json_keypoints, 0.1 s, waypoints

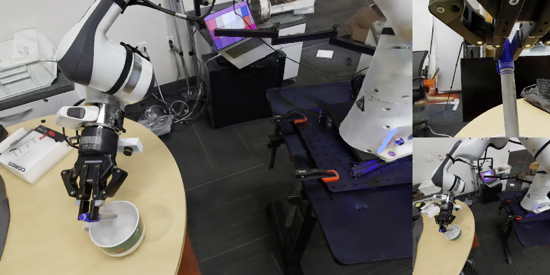R 670 178 213, 14 89 -43, 99 -16 -1, 18. Camera 421 454 645, 1 -71 -70, -99 9 -11
{"arm": {"points": [654.1, 70.8, 264.5, 651.9, 180.7, 212.8, 689.0, 174.8, 212.4]}}

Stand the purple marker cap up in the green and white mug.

{"arm": {"points": [660.3, 69.0, 264.3, 668.1, 178.4, 214.7, 688.1, 175.1, 214.6]}}
